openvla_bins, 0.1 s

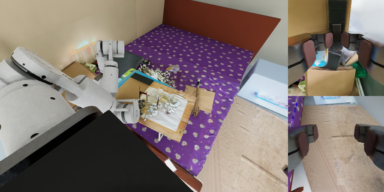R 817 424 720, 53 5 84, 69 56 -47, 101. L -252 35 1018, -8 61 79, -53 64 -55, 24. Base. Head 45 50. Camera 819, 0 -65 -76

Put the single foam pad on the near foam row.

128 128 128 128 128 128 255 127 129 128 128 128 128 59 128 128 128 128 128
